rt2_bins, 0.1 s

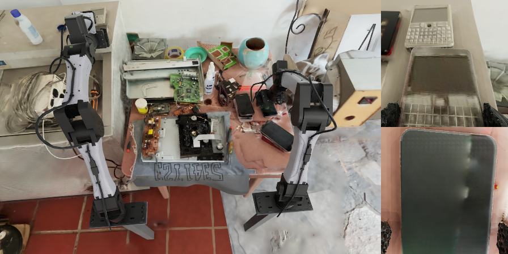R 457 -360 19, 25 2 -97, 6 -100 -1, 88. L 642 368 315, 92 2 -39, 2 -100 0, 68. Camera -189 33 895, 53 -2 -85, -7 -100 -2

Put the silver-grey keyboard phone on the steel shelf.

0 128 128 128 128 128 128 20 128 128 128 128 128 128 99
